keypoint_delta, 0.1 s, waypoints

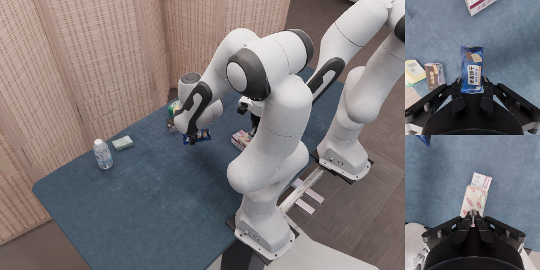R 229 974 898, 0 100 0, 58 0 82, 3. L -40 985 911, -2 99 10, 24 11 -97, 47. Camera 1078, 1 73 68, 100 -1 0

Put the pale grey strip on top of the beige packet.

R499502500502499503496499495 L500500500501500496499500504
